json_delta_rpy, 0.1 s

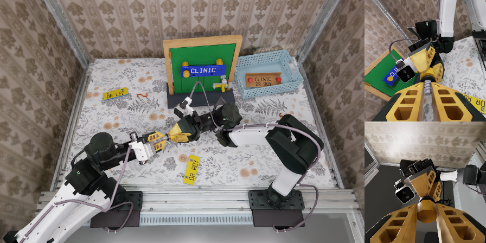R 148 72 285, -44 88 16, 0 17 -98, 23. L 132 106 291, 43 -89 -13, -80 -31 -52, 10. Camera -181 22 950, 49 3 -87, 0 -100 -3

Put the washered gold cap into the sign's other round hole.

{"right": {"grip": 0.00}, "left": {"grip": 0.32}}
